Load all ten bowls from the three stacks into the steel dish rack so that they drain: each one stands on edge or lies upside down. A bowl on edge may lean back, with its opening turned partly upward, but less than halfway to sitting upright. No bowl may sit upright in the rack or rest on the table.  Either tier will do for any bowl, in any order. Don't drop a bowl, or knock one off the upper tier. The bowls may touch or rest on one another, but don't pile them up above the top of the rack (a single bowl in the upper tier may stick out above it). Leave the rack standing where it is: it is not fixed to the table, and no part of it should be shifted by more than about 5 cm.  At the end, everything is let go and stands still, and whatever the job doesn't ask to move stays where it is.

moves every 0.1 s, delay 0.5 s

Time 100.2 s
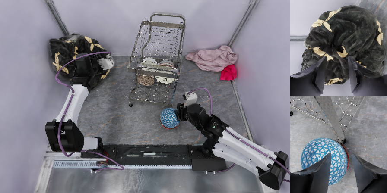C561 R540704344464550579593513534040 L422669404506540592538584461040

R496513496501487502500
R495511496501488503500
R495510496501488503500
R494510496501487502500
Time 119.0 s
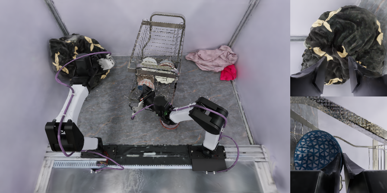C561 R489694378435505576498400505004 L422669405506540592538584461040

hold
hold
R498505505501498500497
R495510511502497500497
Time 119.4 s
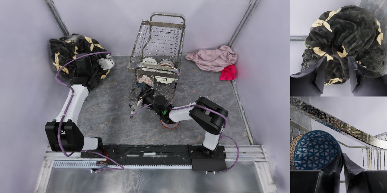C561 R488690379435500576500400500004 L422669405506540592538584461040

R494515515502496500497
R494523518501497498497
R495529515501497497497
R496528511501497497497
R496527507501498498497
R496526504
R497530500498499499497
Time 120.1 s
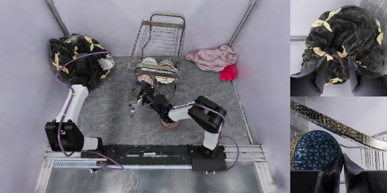C561 R488689382434496575503400497004 L422669405506540592538584461040

R497535497494499498497
R496532495491498498497
R496529492488498499497
R497526493485498499497
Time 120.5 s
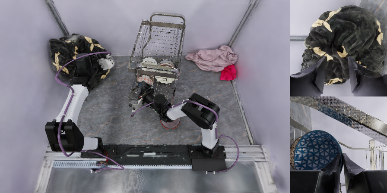C561 R488696384434497575500400497004 L422669405506540592538584461040

R497526492483498499497
R498522493483498499497
R499515494483498500497
R499510495485498500497
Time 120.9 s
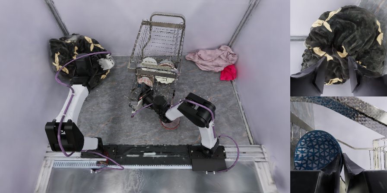C561 R487700385434498575501400498004 L422669405506540592538584461040

R498507496487498500497
R498508497490499499497
R498509497492499499497
R498509497494499499497
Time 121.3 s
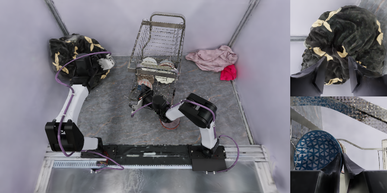C561 R487702384433504575503400508004 L422669405506540592538584461040

R498509497495499499497
R498509497495499499497
R498509497495498499497
R498509497495499498497
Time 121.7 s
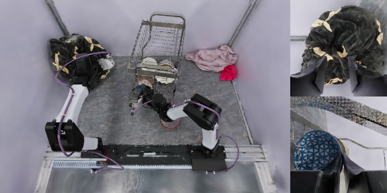C561 R487702384433509574504401516004 L422669405506540592538584461040

R499508497496499498497
R499508498497499498497
R500507499
R500507499
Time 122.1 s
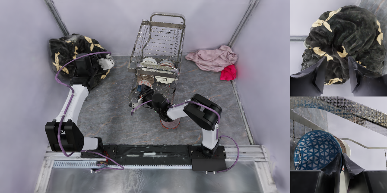C561 R487702384434510574505402517004 L422669405506540592538584461040

R501506499
R501506500
R502506500
R502506500
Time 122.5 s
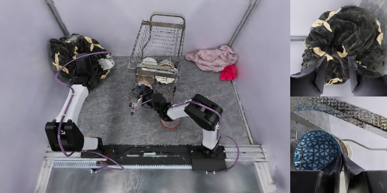C561 R487702383432512573505402520004 L422669405506540592538584461040

R501505500
R501505500
R502506500
R502505500
R501505500
R501505500
R501505500
R501505500
R501505500
R501505500
R499496500501500501536
R497488500503499504536
R497487500503499504531
R497484501504499505500
R497483494504500505500
R496481488504501505500
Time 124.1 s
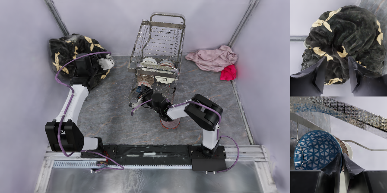C561 R486703383432512572504402520006 L422669405506540592538584461040

R495479481503501504500
R496478477503501504500
R501486472500501502500
R505498469497502499500
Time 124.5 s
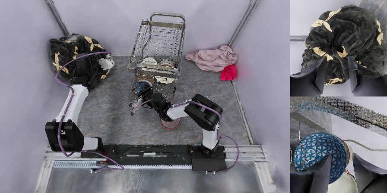C561 R486703383432513572503402521039 L422669405506540592538584461040

R510516453489499493500
R513528439482496489500
R520529428477492487500
R524527424475490487500
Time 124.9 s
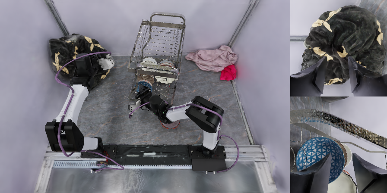C561 R484700378432512572504402520039 L422669405506540592538584461040

R528529423473488486500
R530534420471487484500
R532538416469485482500
R534539412468484481500
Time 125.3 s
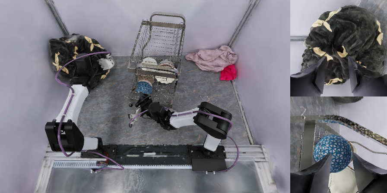C561 R485704362430525567494405530039 L422669405506540592538584461040

R538538410468484481500
R540536409467484480500
R542533410467484479500
R542529411468485479500
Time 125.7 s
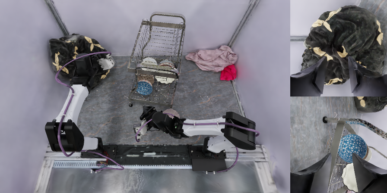C561 R491706340427545551480414548039 L422669405506540592538584461040

R542522412468485479500
R540513411469486480500
R539505412469487480500
R538500411470487480500
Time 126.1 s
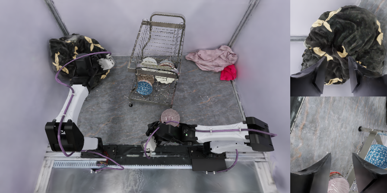C561 R500711313428566522458434563039 L422669405506540592538584461040

R540497412470488479500
R542496412471488478500
R543495412472487476500
R544494412473487475500
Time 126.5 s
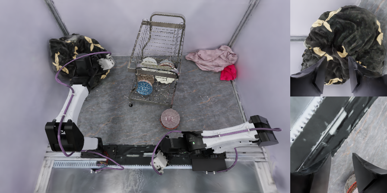C561 R513719288444582491436463568039 L422669405506540592538584461040

R545491412474487475500
R546488412475487475500
R542485418477487477500
R538484422478488479500
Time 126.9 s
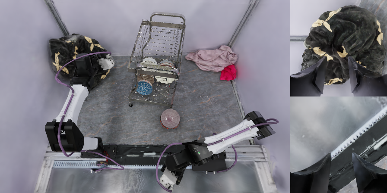C561 R525719263463586463422493562039 L422669405506540592538584461040

R529486437482490484500
R524488448486491487500
R512488464489494492500
R504488474491497496500
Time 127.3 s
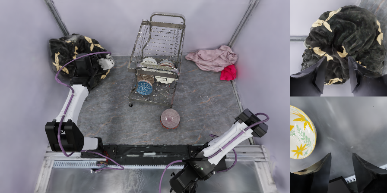C561 R540719240492583445416524548039 L422669405506540592538584461040

R499489481491498499500
R498490484492498500500
R498490485493498500500
R499491486493497500500
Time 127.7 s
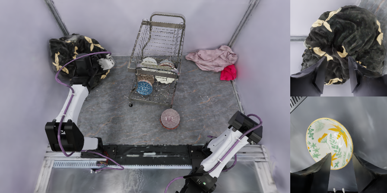C561 R551719226512577437417542537039 L422669405506540592538584461040

R499492488494498500500
R499495491496498500500
R499498495
R500500498
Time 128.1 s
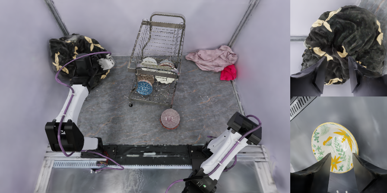C561 R551718223513575436418545536039 L422669405506540592538584461040

hold
hold
hold
hold
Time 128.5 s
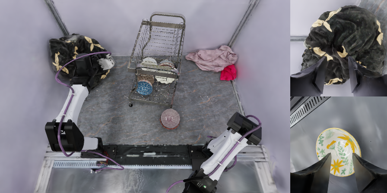C561 R551716220514572432418547532039 L422669405506540592538584461040

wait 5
R495500507501499500500
R489500513501498500500
R480501514500499502500
R473502512499501503500
R483512508
R493519504
R501525501
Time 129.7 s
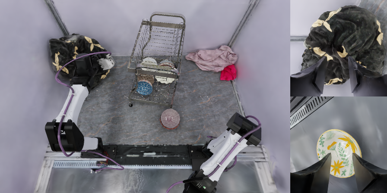C561 R551716220515572432417547531039 L422669405506540592538584461040

R505531501
R510535504501499498500
R512533505502499497500
R510523504
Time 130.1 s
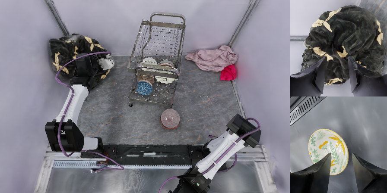C561 R544717222512572431417545533039 L422669405506540592538584461040

R507515504
R504510504501500499461
R504509504501500499460
R505510505501500498474
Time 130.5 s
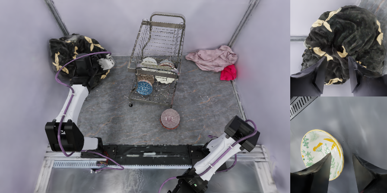C561 R545724223512572432417545532039 L422669405506540592538584461040

R503512507
R503512507503501499500
R503512508504501500500
R502512509505501500497
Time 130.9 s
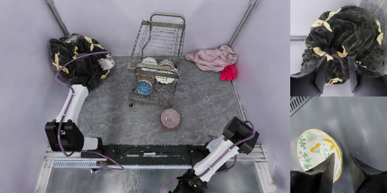C561 R546726222514571431417546531015 L422669405506540592538584461040

R502511509505501500497
R502511509505501500497
R502511509505501500497
R506504513507500498497
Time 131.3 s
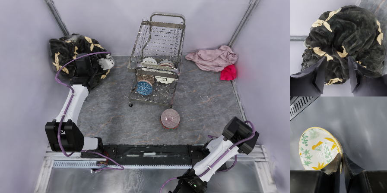C561 R547725221515569429417548530004 L422669405506540592538584461040

R510497517509500496497
R505482514507500498497
R500467509505501501497
R497468505503500502497
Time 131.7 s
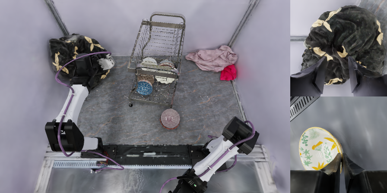C561 R547726221515569429417548529004 L422669405506540592538584461040

R496472499
R497475495496499502497
R497477493495499501497
R497476491494499501497
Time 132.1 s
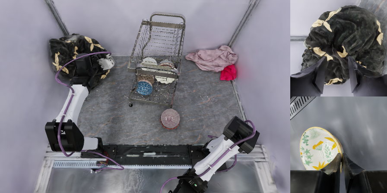C561 R548725223516571432418548531004 L422669405506540592538584461040

R496476490493499502497
R496477490493499502497
R498483492494499501497
R502490495496499499497
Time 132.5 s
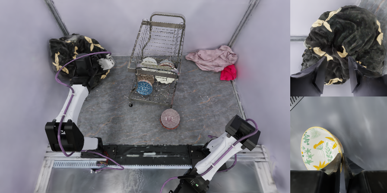C561 R548724226515576437418545535003 L422669405506540592538584461040

R504497497498499497497
R504500499
R502501499
hold
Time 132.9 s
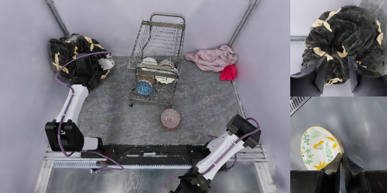C561 R546719225513575435417544534003 L422669405506540592538584461040

hold
R500502500
R500502500
R499502500
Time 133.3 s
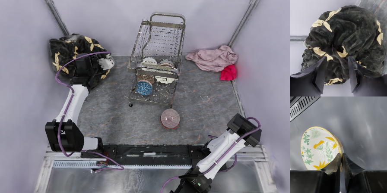C561 R547717224514573433417545532003 L422669405506540592538584461040

R499502500
R499502500
R499502500
hold
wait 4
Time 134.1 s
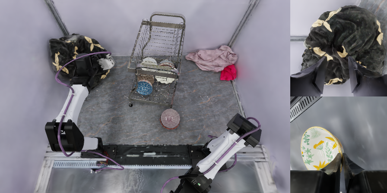C561 R547717224515572433417546531003 L422669405506540592538584461040

R494502519507499506497
R488505537514498511497
R476500560521499519497
R464493576526499526497
R456482586529498531497
R452478591531496532497
R453477595535495531497
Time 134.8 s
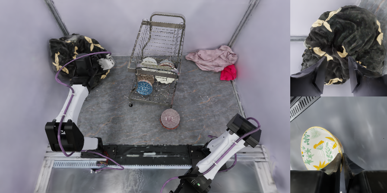C561 R547718225515574434417546532003 L422669405506540592538584461040

R455476597537495529497
R458474595538495526497
R459470592537496524497
R460466590537495523497
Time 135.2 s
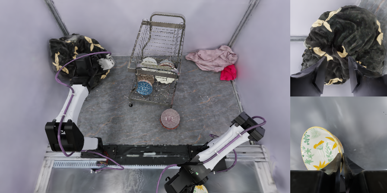C561 R536715242496585448411521541003 L422669405506540592538584461040

R460463589538495522497
R461458592540496521497
R460453593541497521497
R460449593542499520497
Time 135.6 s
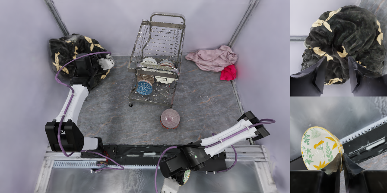C561 R521709266472592471410486542003 L422669405506540592538584461040

R461447591542500519497
R464446588541502517497
R467447587541503515497
R473449588540506512497
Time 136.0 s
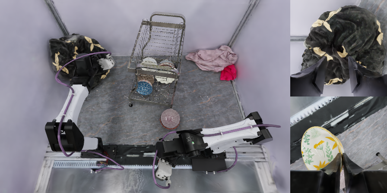C561 R511702289457590495414461534003 L422669405506540592538584461040

R478448588540508511497
R487450590539512509497
R495451591538516508497
R505456588534520508497
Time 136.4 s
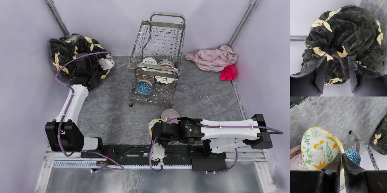C561 R501692312444581519422441521003 L422669405506540592538584461040

R514461583531523507497
R524469577526528509497
R532477573523533510497
R538490565517536512497
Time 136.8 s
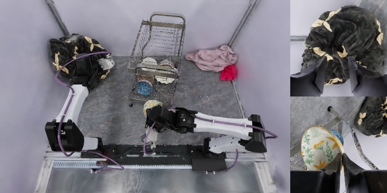C561 R495686335441569542428432509003 L422669405506540592538584461040

R543501559512538513497
R542505548509536516497
R540505540507534518497
R535504532506530519497
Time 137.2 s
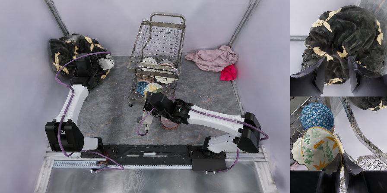C561 R497680357446555564434425508003 L422669405506540592538584461040

R532503528506528519497
R531505524505524516497
R531507522505522512497
R527502515506518507497
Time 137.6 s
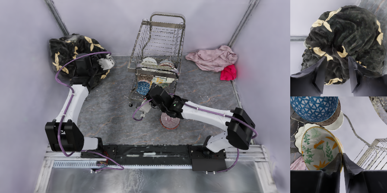C561 R505685373461548579446419522003 L422669405506540592538584461040

R523497510507514504497
R519492506507512502497
R518490505508510500497
R518489505508510499497
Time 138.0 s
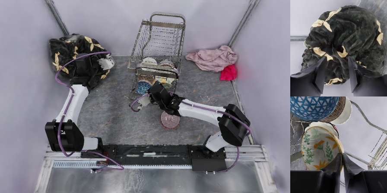C561 R509689380469545584464413533003 L422669405506540592538584461040

R518489505508510499497
R517490505507509499497
R515491504506508498497
R512491503505506498497
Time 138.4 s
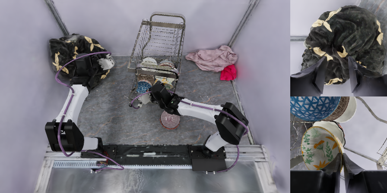C561 R511692382471545585471412536003 L422669405506540592538584461040

R509492502503505498497
R506495501502503499497
R503497500
R501498500
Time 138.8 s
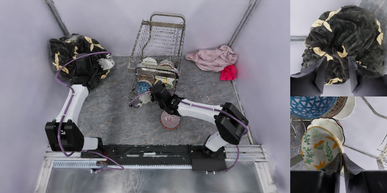C561 R513691383474542587473410535003 L422669405506540592538584461040

hold
hold
hold
hold
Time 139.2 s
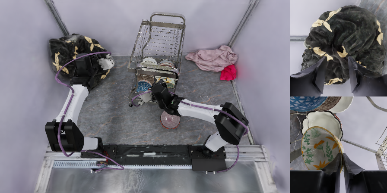C561 R516690383479539590473409533003 L422669405506540592538584461040

hold
hold
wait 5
R496505506501498501497
R493509513503498501497
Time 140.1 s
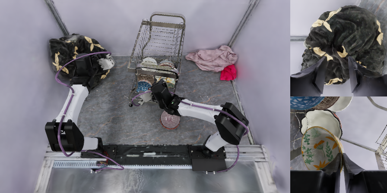C561 R516689383480538590473409532003 L422669405506540592538584461040

R493516518503498501497
R492524520502498499497
R492530517501498498497
R492528515501498498497
R493524511502498499497
R494522510503499500497
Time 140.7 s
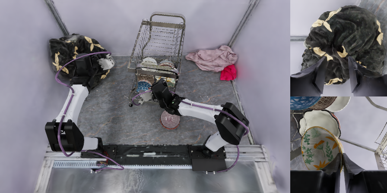C561 R516689385479536591475408531003 L422669405506540592538584461040

R495525506
R495528502
R496533496496499498497
R497535491492499498497
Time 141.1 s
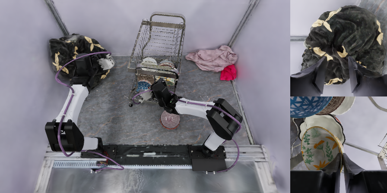C561 R516695390479536591473408530003 L422669405506540592538584461040

R495529490490499499497
R495528489487498499497
R496528490484498499497
R498526490482499498497
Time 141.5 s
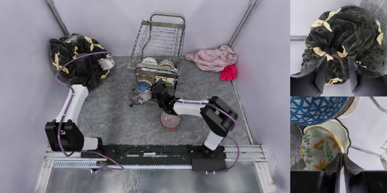C561 R515700391479534592473408528003 L422669405506540592538584461040

R499520492482500499497
R501518492482501499497
R502513495484501500497
R503509497486502501497
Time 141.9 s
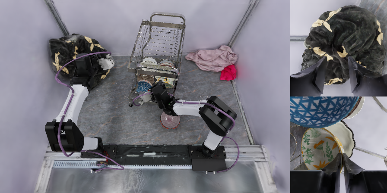C561 R515703390478537590474408531003 L422669405506540592538584461040

R503509497489501500497
R503510496491501499497
R503510496493501499497
R503510496493502499497
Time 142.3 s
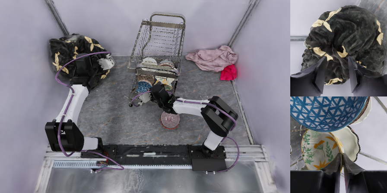C561 R513704389475545586474412540003 L422669405506540592538584461040

R503510497494502499497
R503510497494502499497
R503510497495501498497
R503510497495501498497
